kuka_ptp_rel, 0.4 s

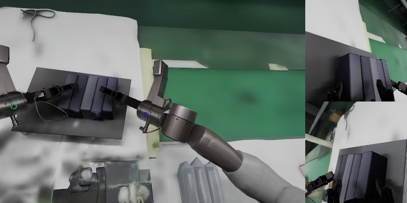R joints 35 -4 -54 -82 87 12 -41, 495 233 147, 61 68 -42, 14 -61 -78, 70. L joints -20 71 23 -80 -100 49 -20, 513 372 141, 60 -62 -51, -13 -71 69, 70. Camera 149 197 682, 50 -15 -85, -8 -99 13

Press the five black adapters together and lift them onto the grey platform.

R: PTP_REL {A1 2.85, A2 3.50, A3 -4.03, A4 -0.13, A5 4.26, A6 -4.01, A7 -0.75}
R: GRIP(70.1)
L: PTP_REL {A1 -0.02, A2 0.84, A3 0.30, A4 1.13, A5 0.58, A6 -0.31, A7 0.25}
L: GRIP(70.1)
